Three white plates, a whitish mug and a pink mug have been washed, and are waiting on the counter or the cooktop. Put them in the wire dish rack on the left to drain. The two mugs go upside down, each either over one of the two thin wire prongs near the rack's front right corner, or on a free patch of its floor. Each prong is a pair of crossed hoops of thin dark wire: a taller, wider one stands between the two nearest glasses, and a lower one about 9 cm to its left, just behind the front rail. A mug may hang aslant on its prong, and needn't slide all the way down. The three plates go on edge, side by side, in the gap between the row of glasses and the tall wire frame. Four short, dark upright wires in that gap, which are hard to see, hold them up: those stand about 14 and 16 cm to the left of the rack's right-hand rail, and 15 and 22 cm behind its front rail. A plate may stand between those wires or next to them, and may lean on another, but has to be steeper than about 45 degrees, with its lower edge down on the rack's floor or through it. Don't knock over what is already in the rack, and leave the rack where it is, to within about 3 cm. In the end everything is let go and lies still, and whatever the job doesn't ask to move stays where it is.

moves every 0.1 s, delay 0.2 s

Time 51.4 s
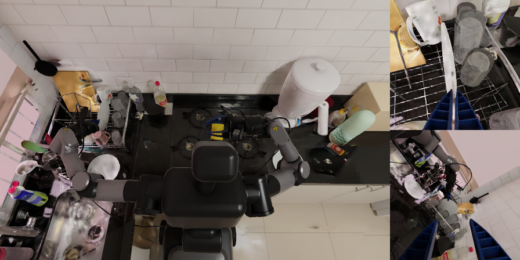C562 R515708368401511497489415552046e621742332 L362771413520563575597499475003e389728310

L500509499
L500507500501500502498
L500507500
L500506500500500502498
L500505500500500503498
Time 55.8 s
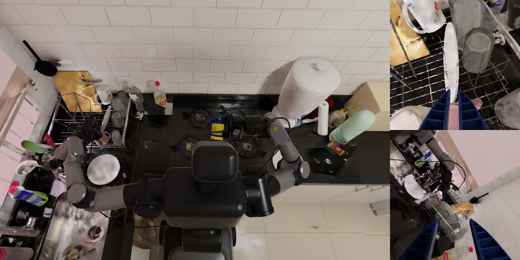C562 R515708368401511497489415552046e621742332 L362776406510564576596514475011e388728296

L501471497505503506523
L502471493509505511505
L502480489511505513500
L502486489512505514500
L502491489512505514500
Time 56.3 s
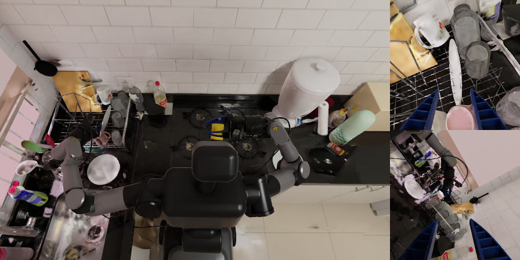C562 R515708368401511497489415552046e621742332 L363764405508557582592526472045e389727291

L502492490512505514500
L502493490512505514500
L502492490512505514500
L502491490512505514500
L503491491513505513500
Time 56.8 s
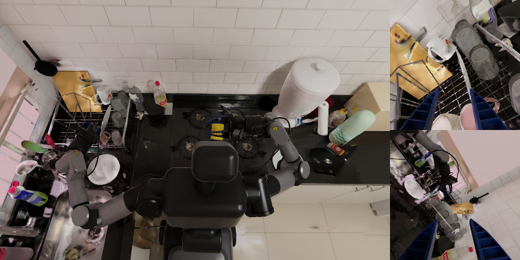C562 R515708368401511497489415552046e621742332 L364759400505540591578555472045e394740280

L503492491513506513500
L504492490512506513500
L502491490513505513500
L502492490513505513500
L502492491512505512500
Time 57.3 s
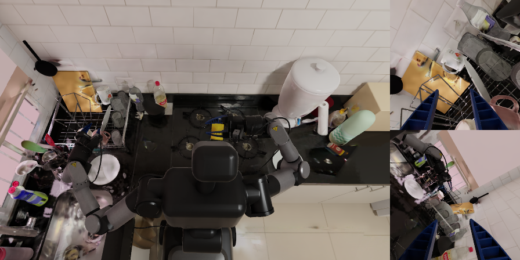C562 R515708368401511497489415552046e621742332 L366755395508520598557579479045e402754277

L502491491512505513500
L500495494508503507500
L499499498
hold
hold
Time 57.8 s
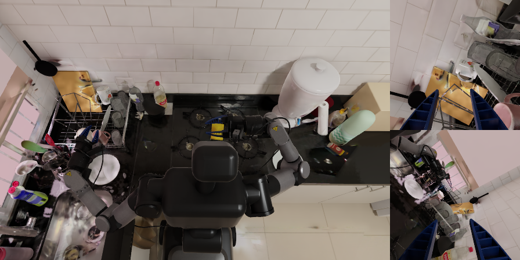C562 R515708368401511497489415552046e621742332 L367752391513504599540591491045e407763280

hold
L499509495499499501500e504502495
L498531480495497504500e512505483
L498558458490494508500e524507467
L499578436485492511500e537507454
L502584418482491513500e546502447
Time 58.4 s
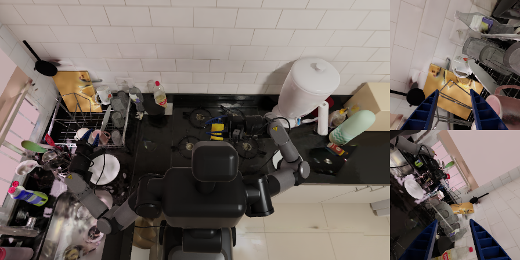C562 R515708368401511497489415552046e621742332 L366760385510509599536593488045e411764276

L506579407481491515500e552495446
L510567403481492515500e554489451
L513551410482494513500e550485460
L513535427485495509500e540485471
L509519455491497506500e525489483
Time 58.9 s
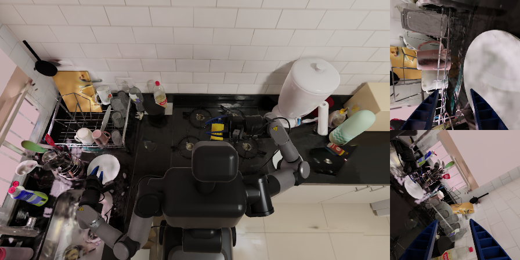C562 R515708368401511497489415552046e621742332 L368797343491538592514592464045e433764252

L504507482496499503500e510495493
L501501496
hold
hold
hold
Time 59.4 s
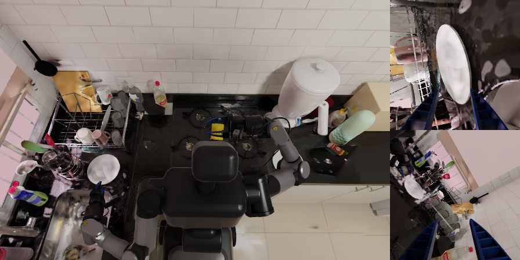C562 R515708368401511497489415552046e621742332 L371804327484547587508588454045e443760245

L499506503e498503503
L497518510e495509508
L498521513e494511510
L500511508e496506506
L499502502
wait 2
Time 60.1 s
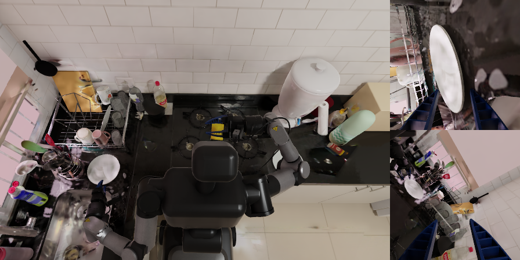C562 R515708368401511497489415552046e621742332 L370810330484547587508588454045e442763248

hold
L498501506e497501502
L497501516e492503505
L497501520e492503505
L500501512e495502503
L501501504
hold
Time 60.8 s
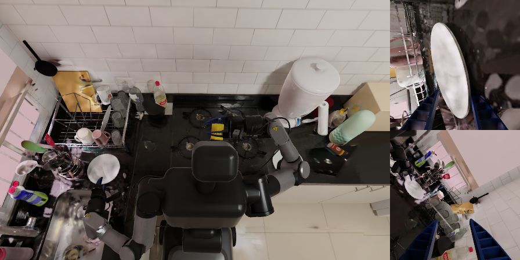C562 R515708368401511497489415552046e621742332 L369810335484547587508588454045e439763249

hold
hold
L501500501500500499460
L501500500500500499460
L500498500500500500469
L499498500500500500488
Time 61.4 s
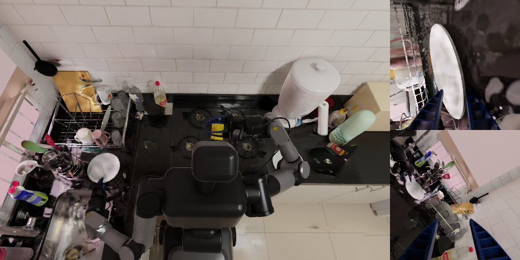C562 R515708368401511497489415552046e621742332 L369811336484547587509588453022e439763249

L499498500500500500495e496492495
Le495491494
L501490498
L501478499
L499460500
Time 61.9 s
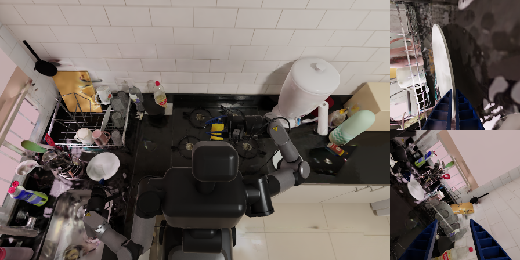C562 R515708368401511497489415552046e621742332 L369809336484547587509588454005e438761247

L498448500
L499442500
L500442501e491460481
L499442504e489460485
L499444505501501499498
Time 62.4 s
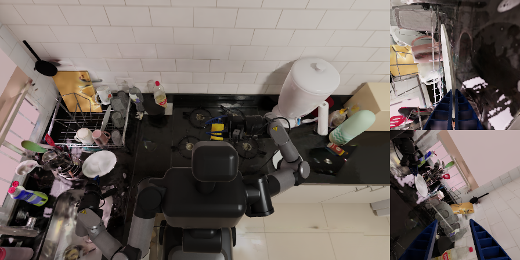C562 R515708368401511497489415552046e621742332 L369787336484548587509588453003e436750241

L497448519503501495498
L494454532503501491498
L493459544504502489498
L491464547505502487498
L491467550506502486498
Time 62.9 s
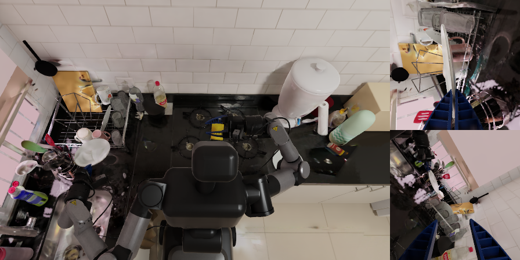C562 R515708368401511497489415552046e621742332 L367762344490546588517588456003e424734240

L490466550506502486498
L490466550506502486498
L491466550506502485498
L492467550506502485498
L491468550505502485498
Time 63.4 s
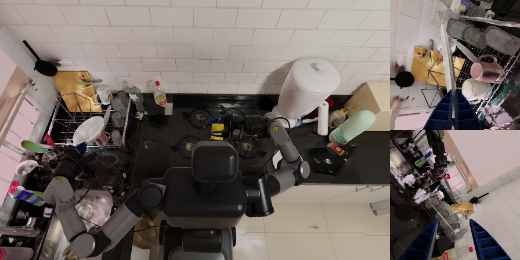C562 R515708368401511497489415552046e621742332 L363744368503539592538585463003e404726254

L495481531503501491498
L499494512
L500501502
hold
hold
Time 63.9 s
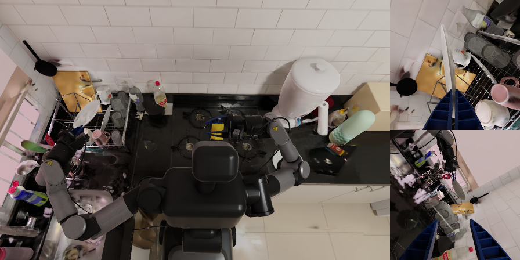C562 R515708368401511497489415552046e621742332 L360735383511534594550580466003e395722268

L500500502
hold
hold
hold
hold
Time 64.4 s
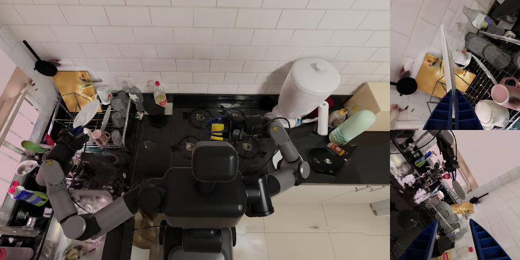C562 R515708368401511497489415552046e621742332 L360735383510533594551579466003e395722268

hold
L500502501e499501502
L499506505499500496498e497504506
L499511511498499491498e494508513
L500515516496498486498e492512519
L501519520495498483498e491513525
L502520525494498482498e490512530
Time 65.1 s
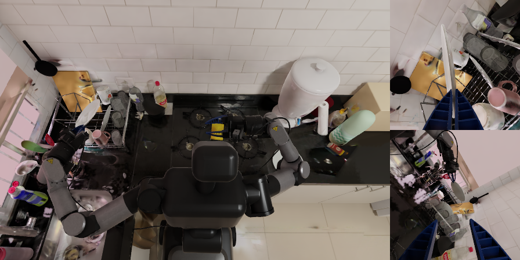C562 R515708368401511497489415552046e621742332 L360738386512535593558573465003e393724272

L503521528492497481498e491511535
L504519530491496480498e492508538
L503516531490495480498e493505539
L502512529489494481498e495500540
L501507527489492483498e496496538
